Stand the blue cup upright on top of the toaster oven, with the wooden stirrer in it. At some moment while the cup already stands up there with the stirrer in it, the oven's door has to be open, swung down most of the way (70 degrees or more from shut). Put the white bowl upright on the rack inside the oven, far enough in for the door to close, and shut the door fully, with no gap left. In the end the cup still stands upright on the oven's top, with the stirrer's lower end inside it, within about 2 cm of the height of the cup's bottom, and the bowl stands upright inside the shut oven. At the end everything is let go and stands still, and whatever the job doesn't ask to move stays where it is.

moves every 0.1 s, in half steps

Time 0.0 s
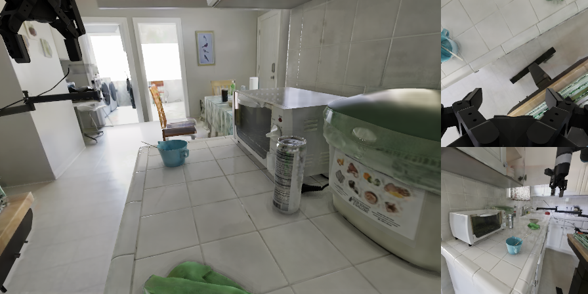C522 R429499347501600502475502403085

R502506510499502499494
R500512520497502494494
R502518530496504493494
R500524537496504490490
R501528540494506489500
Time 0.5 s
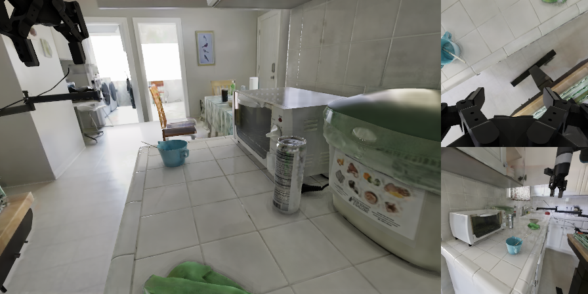C522 R430500350504600501474502404079

R499530541494506489500
R499532541493506490500
R499532541494506492500
R499532541494506492500
R499532541494506492500
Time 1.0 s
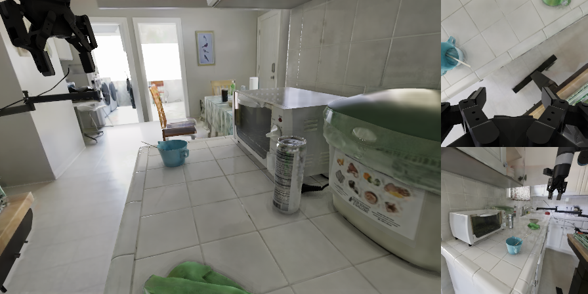C522 R430503357510599497471500404075

R499532541493506490500
R499532541493506490500
R498532542493506490500
R498532542493506490500
R498532542494506489500
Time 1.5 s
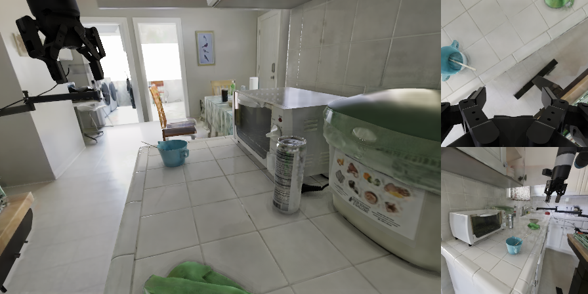C522 R430507363515599494468499405075

R498532540494506489500
R498532540494506489492
R498532540493506490492
R498532540493506490492
R499532541493506490490
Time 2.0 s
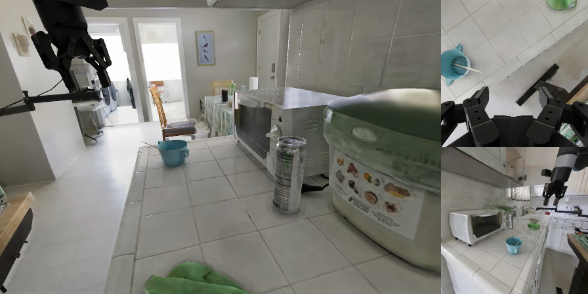C522 R430511369521597490465498406067

R499532541493506490500
R499532541493504490500
R499532541493504490500
R498532540494504492500
R498532540494506492500
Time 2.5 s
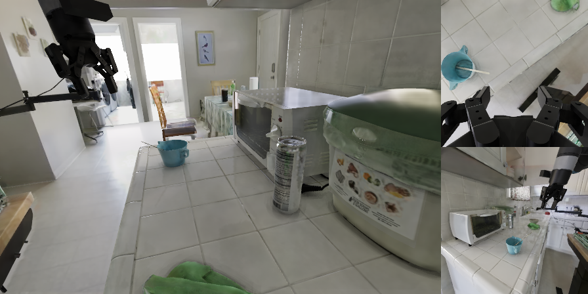C522 R431515376526596487462498407065

R498532540493506490500
R498532540493506490500
R498532540494506489500
R498532540494506489500
R499530541494506489500
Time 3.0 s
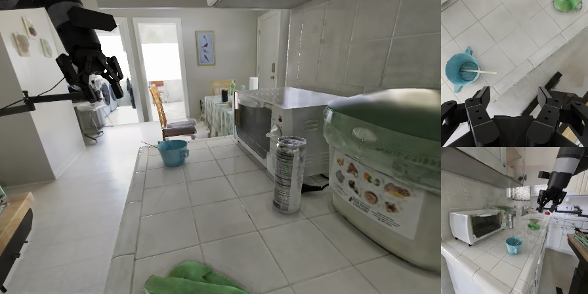C522 R431519382531593483459497409065

R499532541493506490500
R498530540493506490500
R499530541493506490490
R499528541494506489490
R499528541494506489490
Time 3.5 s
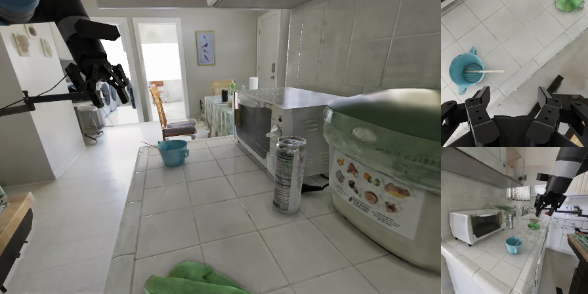C522 R431523388536591479456497410060

R501528542494506489490
R501528542494506489500
R501528542494506489500
R501528542494506489500
R501528540493504490500
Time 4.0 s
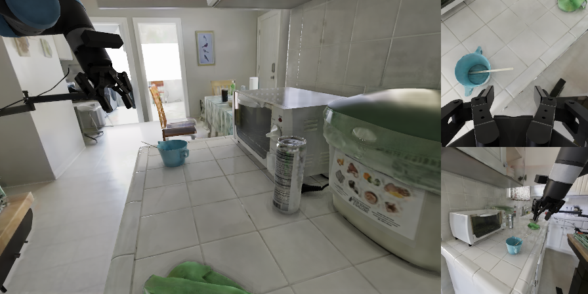C522 R431527394540588475453497412055

R501528540493504490495
R501528540493504490495
R501528542493506487495
R501528542493506487490
R501528542493506487500
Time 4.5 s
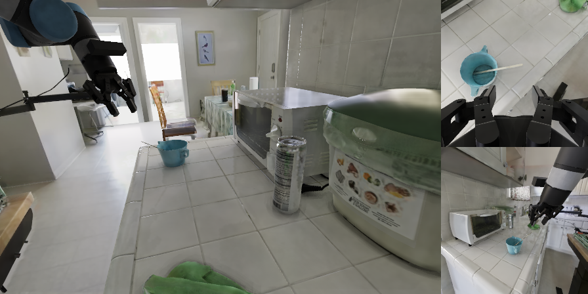C522 R431531400545585471451497413050

R501528542494506489500
R501528542494506489500
R499526541494506489504
R499526541494506489496
R499528541494506489500
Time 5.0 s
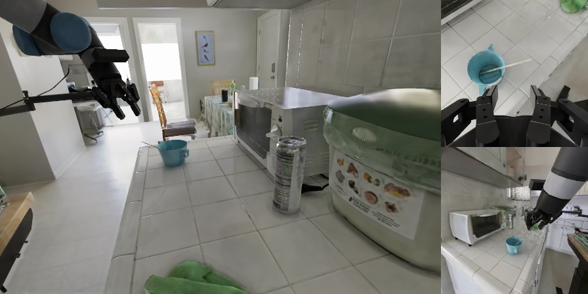C522 R431534406549581468448497415047

R499528541493506490500
R499528541493506490495
R501528540493506490500
R501528540491506489500
R499530541491506489500
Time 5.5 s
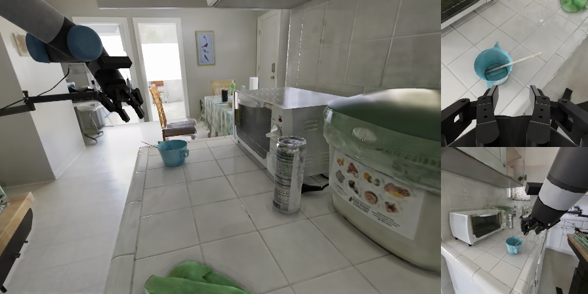C522 R432538413552577463445498417043

R501528540491504489500
R501530540493504490494
R501530540494504489494
R501532540494506489494
R502532538494506489490
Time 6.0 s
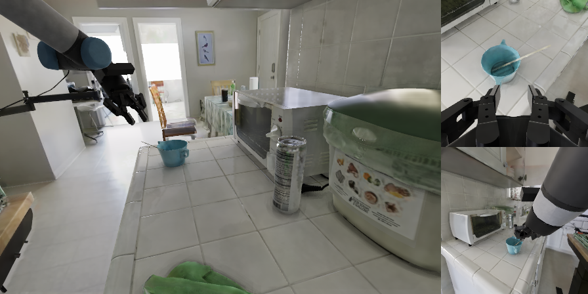C522 R432542419556573460442499418038

R502532538493506490500
R502530535493506490500
R502528533493504490500
R502526530493504490500
R500520523496504493500
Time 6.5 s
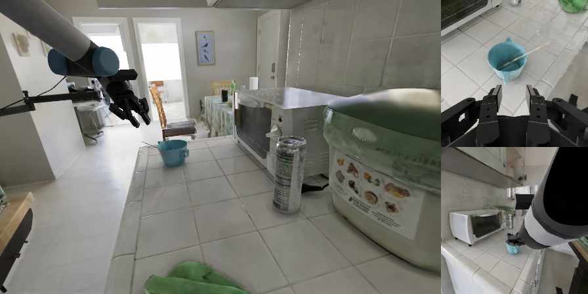C522 R433546424558569456440500420033

R503520514496502496500
R507520507
R510522501497502497500
R510522498
R511520497
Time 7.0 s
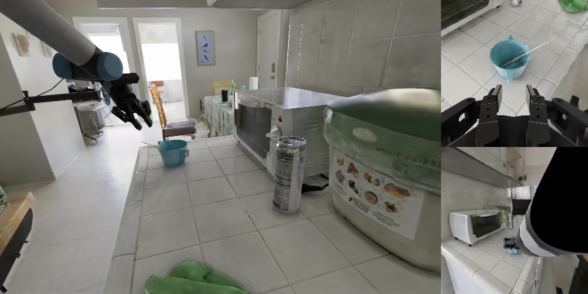C522 R434548426559567455439500421033

R511520497
R513518496497502497500
R513518496
R510516496
R510514496
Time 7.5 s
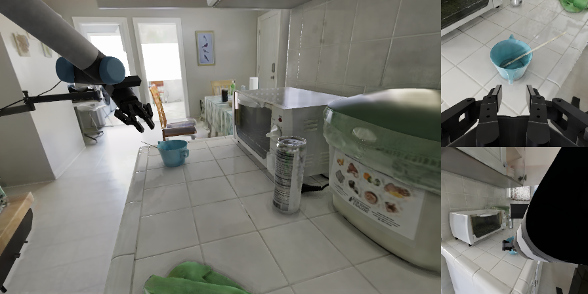C522 R435550426559566454439500421033

R508514497
R508512497
R507512496
R507510496
R507510496
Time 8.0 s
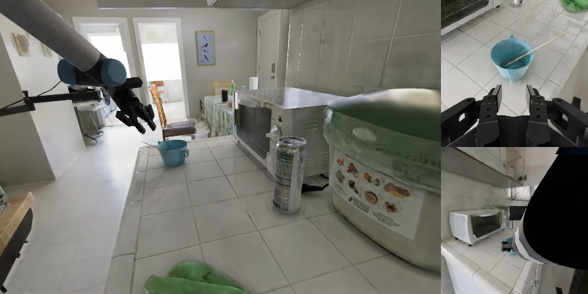C522 R436551426560566454439500421033

R507512496499500499500
R507512496
R506512494
R506512494
R506512494
